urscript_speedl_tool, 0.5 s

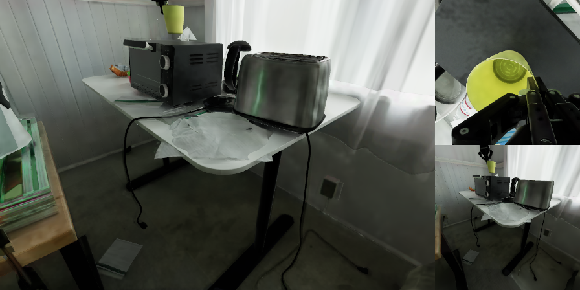R -189 -54 879, 13 99 -2, -99 13 10, 4. Camera 251, 0 48 88, 100 -1 0

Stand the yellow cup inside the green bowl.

speedl(in_tool([-0.170, 0.220, -0.026, 0.00, 0.00, 0.00]), a=5)
rq_move(255)
